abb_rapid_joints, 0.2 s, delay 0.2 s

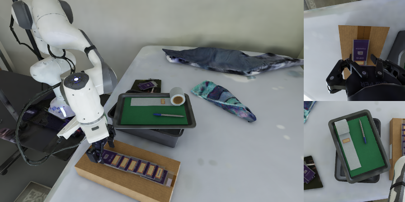R joints -12 12 -24 -115 11 130 -42, 508 -343 105, 9 0 -100, 3 100 0, 72. Camera 805 -671 714, -25 73 -64, 95 32 0
MoveAbsJ [-11.8,11.8,-24.4,-114.7,11.2,130.3,-42.1], vmax, fine, tool0;
g_MoveTo 72.1;

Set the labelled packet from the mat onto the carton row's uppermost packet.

MoveAbsJ [-11.6,2.0,-25.9,-111.5,2.1,114.8,-37.9], vmax, fine, tool0;
g_MoveTo 87.5;
